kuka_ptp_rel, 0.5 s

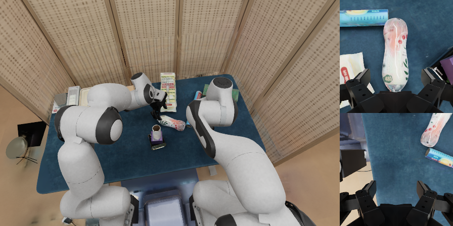R joints -5 -37 7 -154 6 116 -137, 341 -231 294, -1 1 -100, 100 0 -1, 68. L joints 0 24 -21 -118 -25 136 68, 523 -15 119, -17 -39 -90, -92 39 0, 85. Camera -90 -18 1133, 52 -3 -85, -5 -100 1

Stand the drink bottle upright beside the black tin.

R: PTP_REL {A1 -0.31, A2 -0.38, A3 -0.73, A4 -0.14, A5 -0.47, A6 -0.27, A7 -0.68}
R: GRIP(67.9)
L: PTP_REL {A1 -0.51, A2 1.21, A3 -0.10, A4 -0.19, A5 -0.11, A6 1.52, A7 0.06}
L: GRIP(85.0)
